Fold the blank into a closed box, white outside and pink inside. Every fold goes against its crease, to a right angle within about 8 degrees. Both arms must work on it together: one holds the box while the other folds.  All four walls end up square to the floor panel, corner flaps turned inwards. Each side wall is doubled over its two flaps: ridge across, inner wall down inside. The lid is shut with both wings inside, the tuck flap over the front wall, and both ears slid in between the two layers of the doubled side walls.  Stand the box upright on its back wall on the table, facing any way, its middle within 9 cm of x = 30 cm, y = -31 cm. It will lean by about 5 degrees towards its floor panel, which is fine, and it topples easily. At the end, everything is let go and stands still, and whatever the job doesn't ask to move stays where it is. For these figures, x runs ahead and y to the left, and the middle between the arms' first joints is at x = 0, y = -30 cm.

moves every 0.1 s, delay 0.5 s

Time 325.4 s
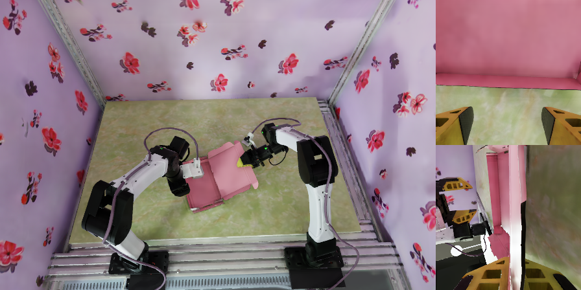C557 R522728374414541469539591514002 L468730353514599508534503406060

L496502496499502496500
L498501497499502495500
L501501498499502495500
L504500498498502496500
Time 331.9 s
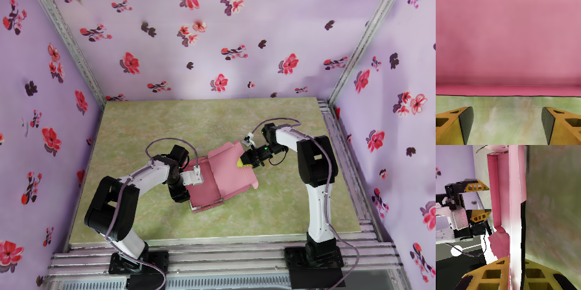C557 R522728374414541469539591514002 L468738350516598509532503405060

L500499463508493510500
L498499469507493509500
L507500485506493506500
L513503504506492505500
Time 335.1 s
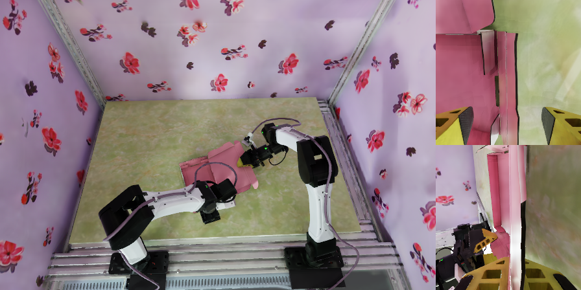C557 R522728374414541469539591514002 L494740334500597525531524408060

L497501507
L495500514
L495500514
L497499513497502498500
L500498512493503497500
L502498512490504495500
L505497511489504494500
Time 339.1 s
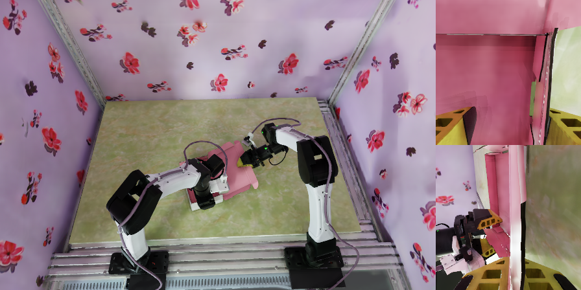C557 R522728374414541469539591514002 L491742344508600503532501405054

L497510494
L497506494
L497503496
L497501498
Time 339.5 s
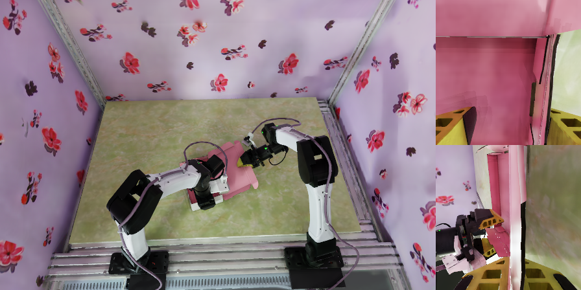C557 R522728374414541469539591514002 L492743344509600504532501405054

L497500499
L497500499
L498500500
hold
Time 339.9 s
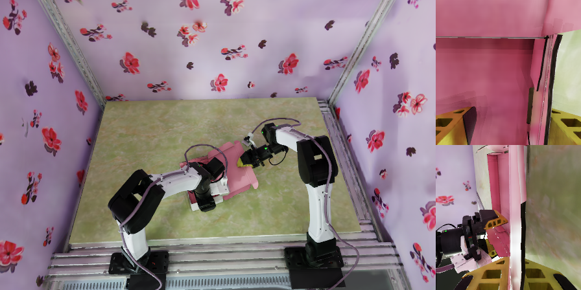C557 R522728374414541469539591514002 L492745342509600503532500405054

hold
L499501499
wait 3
L499507500
L499508500
L500508500
L500507501
L499507500
L499507500
L499507500
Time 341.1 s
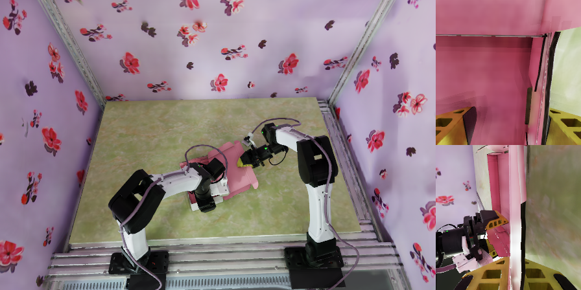C557 R522728374414541469539591514002 L491746342508600503532500405054

L499507500
L499507500
L499507500
L499506500
L499506500
L499506500
L499506500
L499506500
L499506500
R501501500 L499506500
L499506500
R502501500 L499505500
R502502500 L499505500
R502502500 L499505500
R503502500 L499505500
R503502500 L499506500
R502502500 L499506500
R502501500 L499506500
R502501500 L499506500
R502501500 L499505500
L499505500
L499505500
L499505500
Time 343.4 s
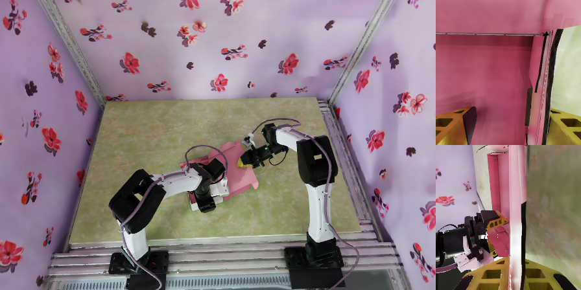C557 R523729374414541469539591513002 L491746342508600503532500405054

L499504500
L499503500
L499503500
L500493499
L500484498
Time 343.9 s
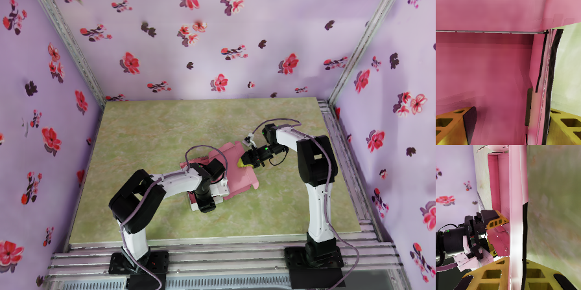C557 R523729374414540469538592513002 L491746342508600503532500405054

L501472499
L501460499
L502462501
R499501503 L504466503502500497500
R499501503 L503475502502500497500
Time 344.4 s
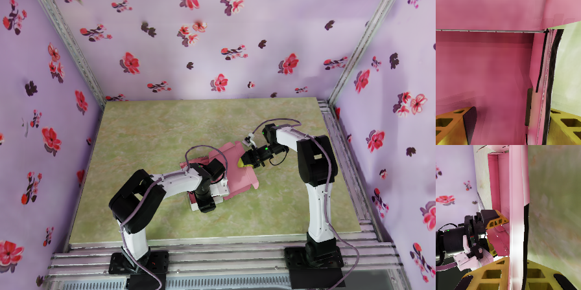C557 R523729374414540469538592514002 L491746342508600503532500405054

R499501503 L503479501502500497500
R499501503 L505479503503500496500
R499501503 L505479504503500496500
R499500503 L506481505503500496500
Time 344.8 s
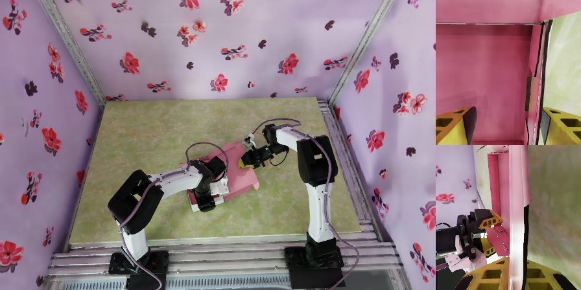C557 R523729373414540468538591514002 L491741341506600501532499405054

R499500503 L505488504502500497500
R499500503 L501496501
R500500503
R500500502
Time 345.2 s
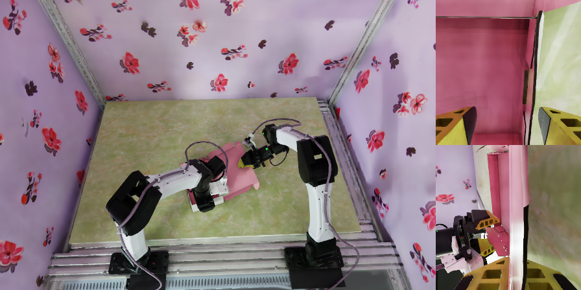C557 R523729373414541468539591513002 L490739341506600501532499405054

hold
hold
hold
L499500503
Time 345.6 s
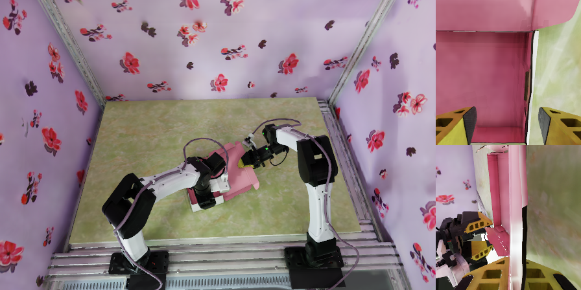C557 R523729373414541469539591513002 L492736342508600503532500405054

L498498506
L498499510
L497501514
L498502513
L498507510
L499510508
L499512509
L500513509
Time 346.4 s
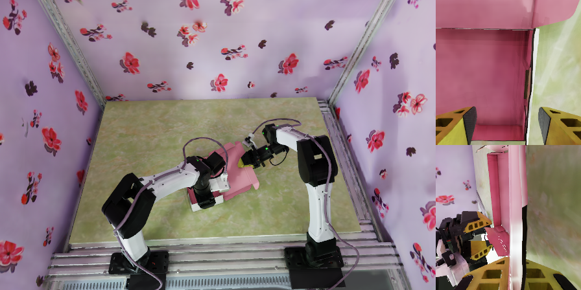C557 R523729374414541469539591513002 L491735344508600504533501406054

L501514509
L503514509
L504513509
L504512508
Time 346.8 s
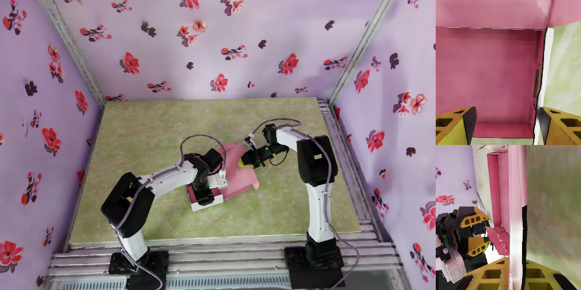C557 R523729374414541469539591513002 L490735345508600504533501406054

L504510507
L504510507
L504510507
L504510506
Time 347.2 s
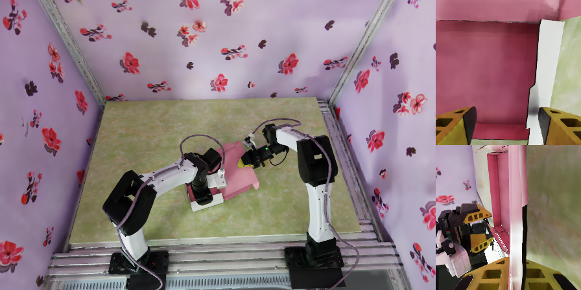C557 R523729374414541469539591513002 L489737346507600503533500406054

L503508505
L504503504
L503500503
L502499501
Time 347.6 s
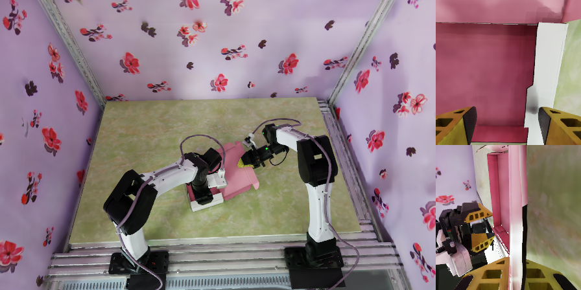C557 R523729374414541469539591513002 L489737347507600503533500406054

hold
hold
hold
L500494497500500501490
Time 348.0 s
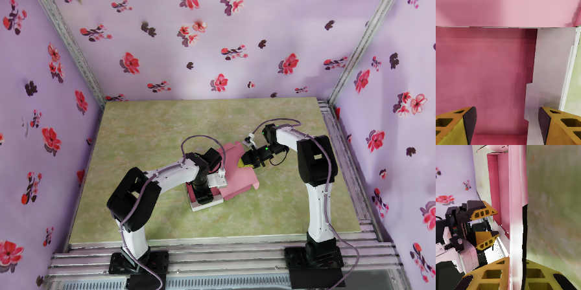C557 R523729374414541469539591513002 L490739348508600503532500405054

L500487495500500501490
L503487484500500501494
L504490473
L504492467
L502492466
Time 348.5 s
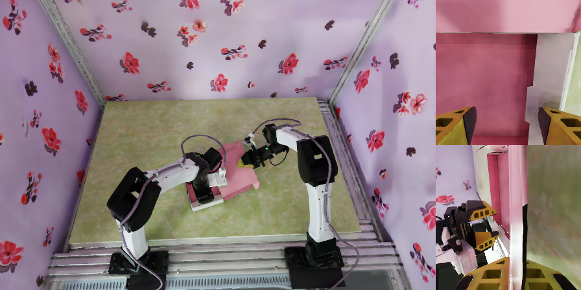C557 R523729374414541469539591513002 L490739348509600503532500405050

L496496474499497502500
L493499480499496502500
L491501484499496502500
L493501484500497502500
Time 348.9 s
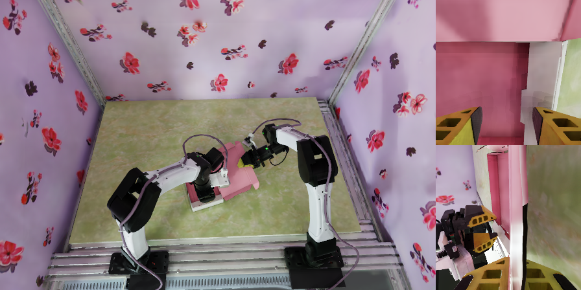C557 R523729374414541469539591513002 L493737346510599503530500405044

L495502487
L496503489
L496503492
L497503494
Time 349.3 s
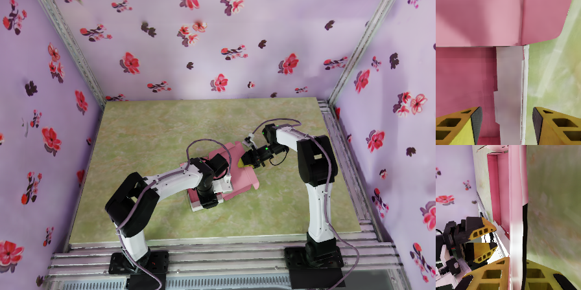C557 R523729374414541469539591513002 L494738341509600502531499405044

L498504494
L497505494
L496504493
L496502493
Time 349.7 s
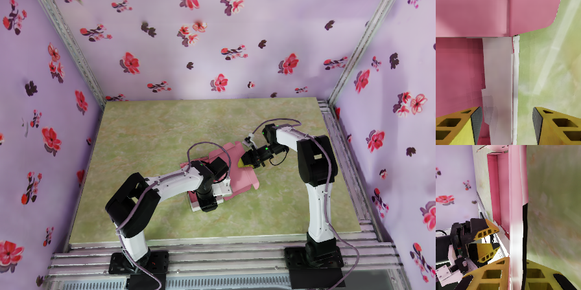C557 R523729374414541469539591513002 L494740339508600501531498405044

L496501493
L495501493
L495501493
L496500494
